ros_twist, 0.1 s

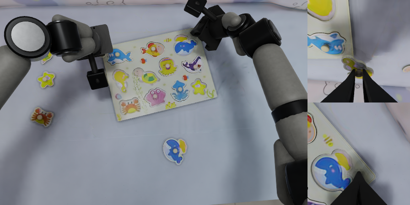R 580 -227 19, 26 44 -86, 87 -50 1, 0. L 532 62 54, 29 5 -95, -18 98 0, 12. Camera 292 -55 620, 14 -6 -99, -5 -100 6

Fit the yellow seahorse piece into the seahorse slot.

right_twist: {linear: {x: 0.000, y: 0.000, z: 0.000}, angular: {x: 0.00, y: 0.00, z: 0.00}}
right_gripper: {position: 0.000}
left_twist: {linear: {x: -0.119, y: -0.078, z: 0.003}, angular: {x: 0.05, y: 0.01, z: -0.59}}
left_gripper: {position: 0.005}
